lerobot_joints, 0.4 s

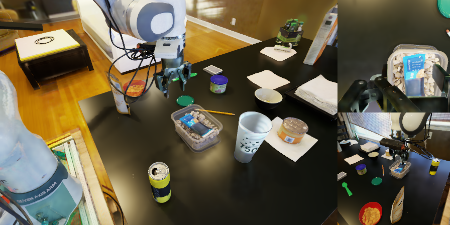R joints 2 -2 9 -142 -1 143 101, 469 89 177, 4 -1 -100, 100 2 4, 66. Camera 159 -396 575, 38 65 -65, 85 -53 -3
{"j1.pos": 1.9, "j2.pos": -1.6, "j3.pos": 9.1, "j4.pos": -142.4, "j5.pos": -1.0, "j6.pos": 142.7, "j7.pos": 101.0, "grip.pos": 76}

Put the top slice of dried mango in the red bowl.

{"j1.pos": 11.3, "j2.pos": -21.3, "j3.pos": 20.2, "j4.pos": -157.0, "j5.pos": 2.5, "j6.pos": 148.5, "j7.pos": 116.2, "grip.pos": 76}
